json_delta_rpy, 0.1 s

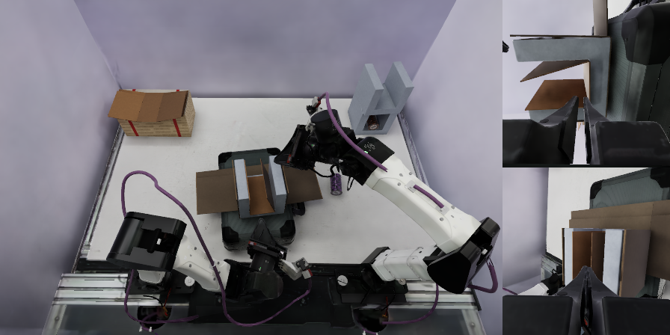R 249 -37 289, 55 60 -58, 9 -74 -67, 0. L 121 6 151, 93 -35 -8, -9 0 -100, 9. Camera -203 21 949, 54 2 -84, 0 -100 -2

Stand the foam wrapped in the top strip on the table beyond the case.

{"left": {"position": {"x": -0.9, "y": -0.1, "z": 2.6}, "rotation": {"roll": -0.2, "pitch": 2.0, "yaw": 0.7}}}
